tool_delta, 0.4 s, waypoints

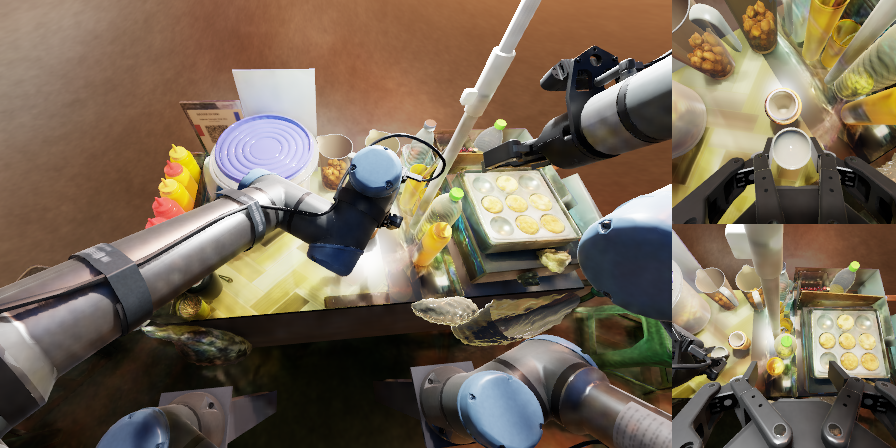R 325 352 336, -2 89 45, 100 -2 9, 88. L 110 574 352, 14 94 31, 91 0 -42, 47. Camera 752, 3 86 51, 100 -3 0

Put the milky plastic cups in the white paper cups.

R500500499 L560488532501501500499
